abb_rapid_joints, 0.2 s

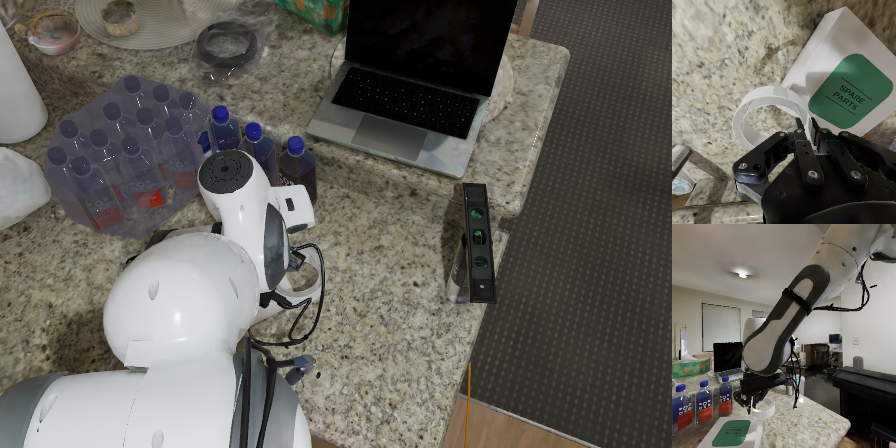R joints 5 -3 11 -144 -9 152 37, 494 129 99, 21 -3 -98, 21 98 1, 13. Camera -10 -130 1034, 54 16 -83, 29 -96 0
MoveAbsJ [4.6,-3.3,11.1,-144.1,-8.8,152.4,36.7], vmax, fine, tool0;
g_MoveTo 13.1;

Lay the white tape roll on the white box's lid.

MoveAbsJ [6.9,-3.1,14.1,-141.0,-9.6,148.3,39.9], vmax, fine, tool0;
g_MoveTo 0.5;
